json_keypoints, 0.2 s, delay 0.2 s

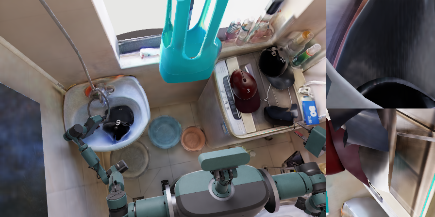R 226 -526 952, 77 33 -55, -56 -6 -83, 59. L 485 531 714, 36 -43 -83, 45 -70 55, 80. Camera 158 193 2127, 24 -4 -97, -17 -99 0
{"right": {"points": [133.5, -565.8, 1017.8, 248.0, -523.5, 984.9, 203.4, -528.5, 919.3]}, "left": {"points": [442.4, 582.3, 813.6, 507.8, 496.0, 741.7, 462.7, 565.9, 686.2]}}

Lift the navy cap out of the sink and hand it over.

{"right": {"points": [133.7, -566.0, 1017.8, 248.2, -523.6, 985.1, 203.5, -528.5, 919.3]}, "left": {"points": [441.6, 583.2, 807.6, 506.9, 496.3, 736.4, 461.9, 565.8, 680.4]}}
